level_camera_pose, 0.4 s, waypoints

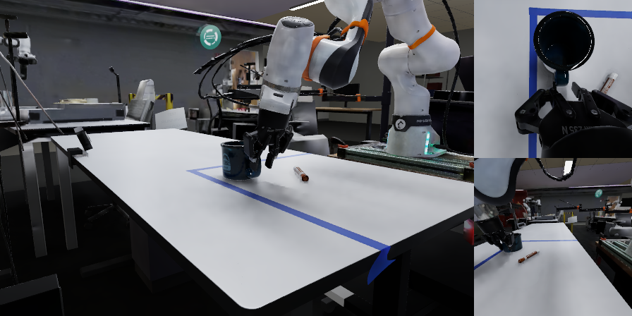R 61 171 811, -20 93 31, 83 0 55, 44. Camera 218, 0 19 98, 100 1 0
R515543453480593531583500555044

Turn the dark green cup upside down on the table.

R512543453463572559585500553044
